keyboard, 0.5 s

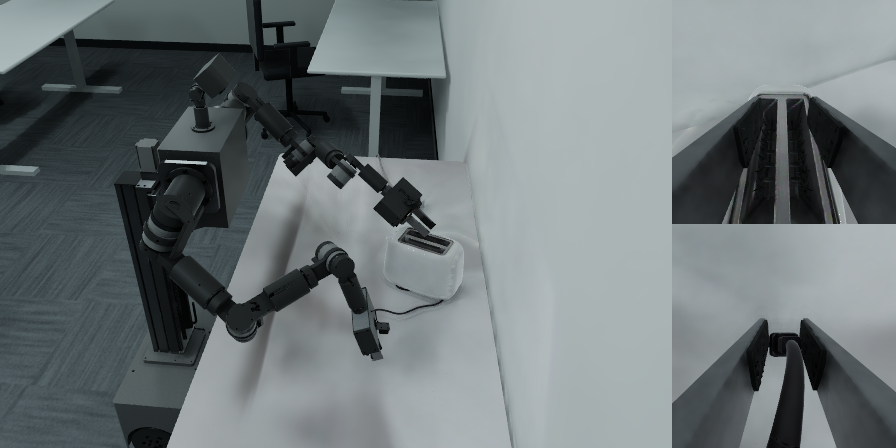R 109 1194 1148, 31 95 1, 3 0 -100, 24. L 274 1047 1509, 73 53 -42, -50 0 -87, 37. Camera 1262, 0 56 83, 100 0 0

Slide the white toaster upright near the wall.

R> x24 L> f4 w8 e1 j1 x1
